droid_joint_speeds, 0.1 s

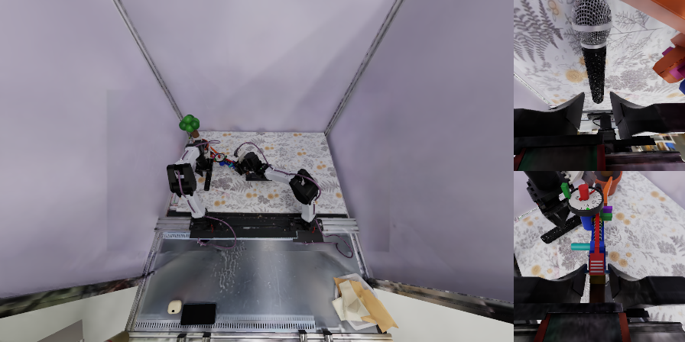R joints 49 111 75 9 -9 0, 339 125 130, 46 77 -44, 84 -54 -6, 46. L joints 6 108 82 -63 0 5, 317 343 68, 3 -1 -100, 1 -100 1, 53. Camera -175 -4 972, 50 0 -87, 1 -100 0

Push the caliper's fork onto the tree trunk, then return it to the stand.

[0.02, 0.08, 0.04, 0.06, 0.03, 0.01, 1.00, 0.00, 0.00, 0.00, 0.00, 0.00, 0.00, 0.40]
